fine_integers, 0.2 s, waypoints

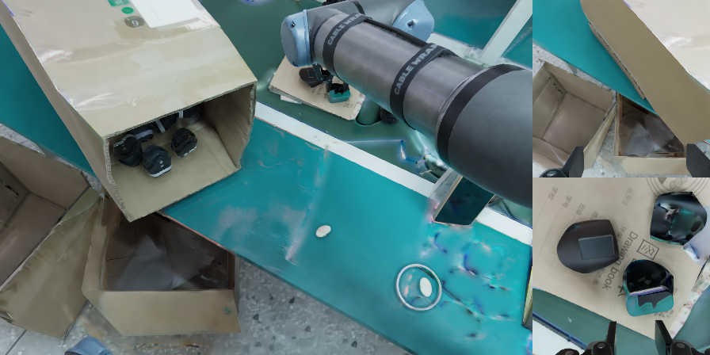R 688 -229 69, 0 0 -100, 1 -100 0, 36. L 368 361 419, 48 2 -88, 0 -100 -2, 88. Camera 97 -16 756, 47 -5 -88, -6 -100 3
68794,-22852,6944,31387,145,-23,3629,36768,36092,41920,-30252,131,-7676,8758

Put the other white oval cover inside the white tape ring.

63058,-19507,7222,31226,-3132,-3,3622,36769,36092,41922,-30252,131,-7676,8760
